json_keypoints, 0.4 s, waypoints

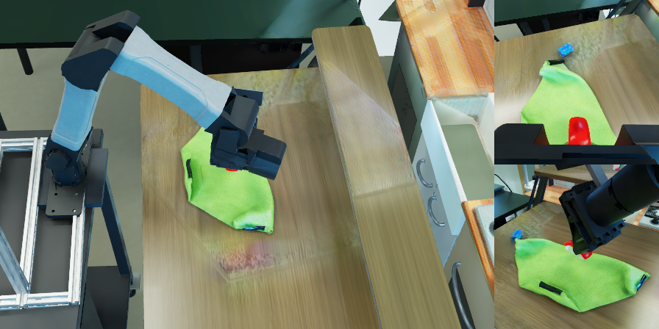R 329 -16 67, 8 71 -70, 99 -16 -5, 24. Camera 327 -878 1148, 2 62 -79, 100 -3 0
{"arm": {"points": [319.3, -101.7, 151.1, 307.3, -12.8, 68.4, 350.8, -19.9, 66.2]}}

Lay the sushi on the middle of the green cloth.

{"arm": {"points": [323.7, -96.1, 121.4, 307.1, -10.3, 37.6, 340.2, -10.8, 37.0]}}
